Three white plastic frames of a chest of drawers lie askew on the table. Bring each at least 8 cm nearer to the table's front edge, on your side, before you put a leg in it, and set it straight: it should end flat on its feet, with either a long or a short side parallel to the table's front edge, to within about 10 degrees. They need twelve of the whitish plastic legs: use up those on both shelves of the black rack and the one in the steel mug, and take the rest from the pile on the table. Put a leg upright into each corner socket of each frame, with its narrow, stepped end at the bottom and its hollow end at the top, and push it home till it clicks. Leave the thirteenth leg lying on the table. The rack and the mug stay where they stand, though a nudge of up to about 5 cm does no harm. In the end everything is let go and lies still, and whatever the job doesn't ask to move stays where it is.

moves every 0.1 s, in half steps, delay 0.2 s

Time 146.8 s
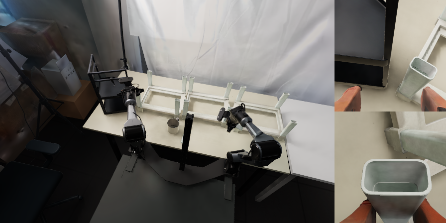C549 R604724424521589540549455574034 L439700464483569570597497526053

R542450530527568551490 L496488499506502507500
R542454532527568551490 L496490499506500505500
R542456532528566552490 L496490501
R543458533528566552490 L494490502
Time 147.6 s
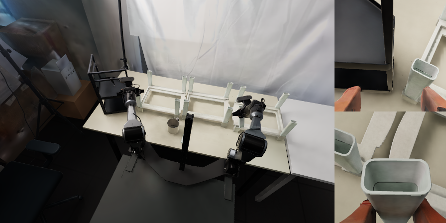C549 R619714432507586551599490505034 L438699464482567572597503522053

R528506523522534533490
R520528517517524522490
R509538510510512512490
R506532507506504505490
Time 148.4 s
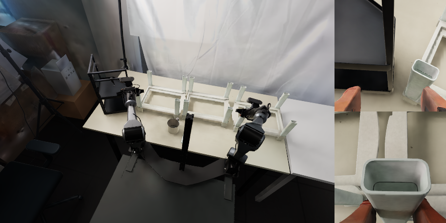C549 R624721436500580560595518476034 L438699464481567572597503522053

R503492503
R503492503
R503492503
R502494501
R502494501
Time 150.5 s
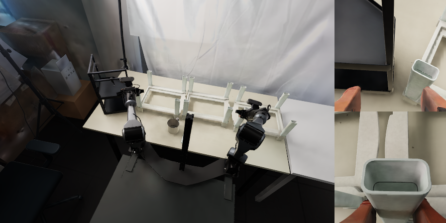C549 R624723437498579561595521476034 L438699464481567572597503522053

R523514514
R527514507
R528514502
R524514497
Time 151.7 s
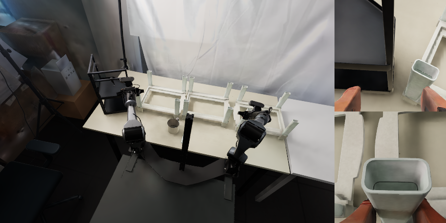C549 R629726437505576565596515475034 L438699464481567572597503522053

R459520474513500482490
R463538471500496492490
R463556471488494503490
R464566469480492510490
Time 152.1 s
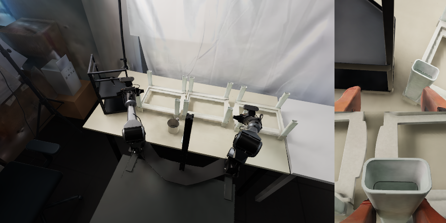C549 R625726434516567573597504475034 L438699464481567572597503522053

R458576462477490513490
R463564467479490514490
R464560469481490514490
R462560469481490514490
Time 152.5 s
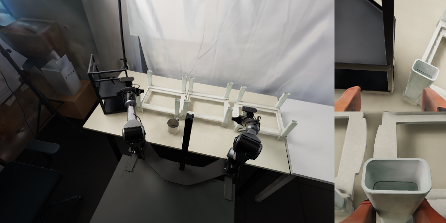C549 R624727433518566573597502475034 L438699464481567572597503522053

R462558469481490514490
R462558469481492514490
R462560469481492514490
R462560469481492514490
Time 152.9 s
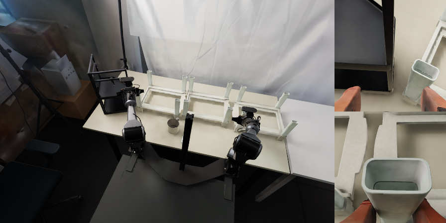C549 R624727433518566573597502475034 L438699464481567572597503522053

R464560469481490514490
R469550473484492511490
R473540479488494510490
R481520491495496506490
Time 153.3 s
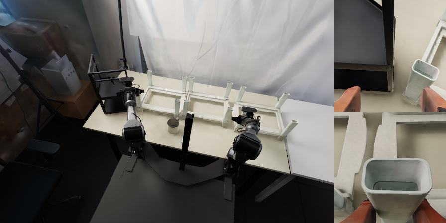C549 R624727433518566573597502475034 L438699464481567572597503522053

R492502500501498504490
R494500502501498502490
R495498504503498503490
R495498504501500502525
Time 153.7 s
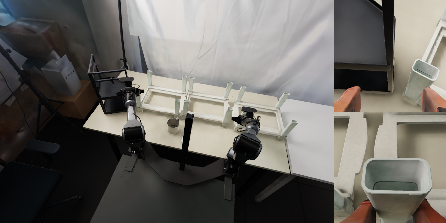C549 R623727433517566573597502475034 L438699464481567572597503522053

R494500502501498502525
R498502501499500502520
R498504499
R496504499
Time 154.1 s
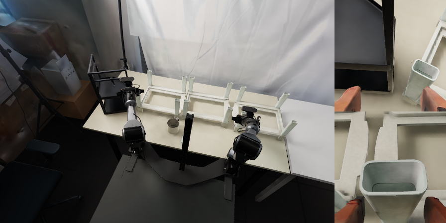C549 R623727433517565574597503475056 L438699464481567572597503522053

R496504499
R496504499
R496498493
R494492487
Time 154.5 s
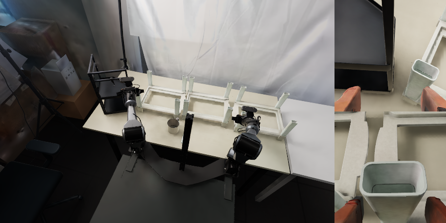C549 R623727433517565574597503475057 L438699464481567572597503522053

R488472466
R487452448
R481438428501500502500
R475436420
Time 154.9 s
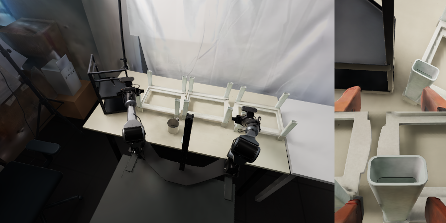C549 R622724430516565574597503476057 L438699464481567572597503522053

R470440423
R468448432
R474464451
R478476467
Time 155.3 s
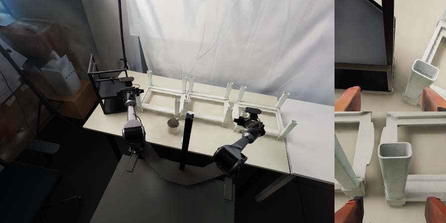C549 R619712418517564574597503475057 L438699464481567572597503522053

R485486485
R490492495
R494494502
R497496503
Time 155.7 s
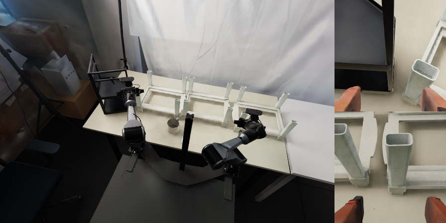C549 R616709413517566573597503475057 L438699464481567572597503522053

R497496503
R499496502
R499496502
hold
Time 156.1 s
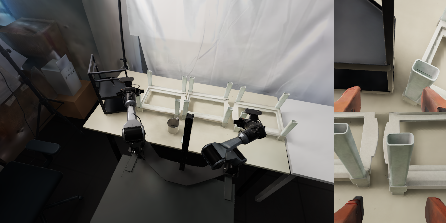C549 R616709412517566574597503475057 L438699464481567572597503522053

hold
hold
hold
hold
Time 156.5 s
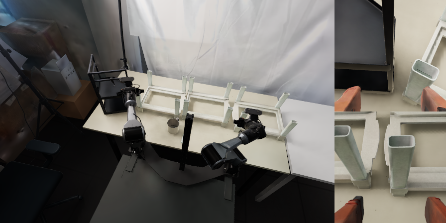C549 R616708413516565574597503476057 L438699464481567572597503522053

hold
hold
hold
hold
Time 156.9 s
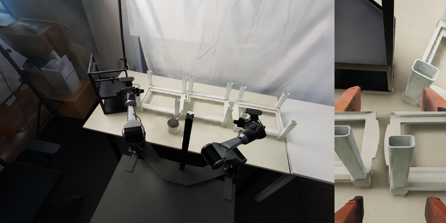C549 R616708413516565574597503476057 L438699464481567572597503522053

hold
hold
hold
hold
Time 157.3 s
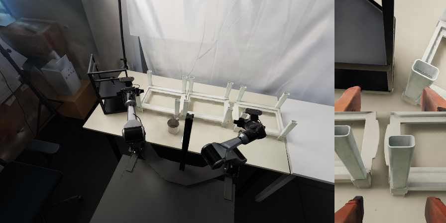C549 R616708413516565574597503476057 L438699464481567572597503522053

hold
hold
hold
hold
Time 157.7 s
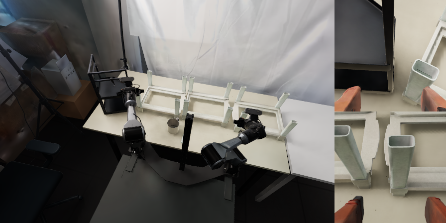C549 R616708413516565574597503476057 L438699464481567572597503522053

done
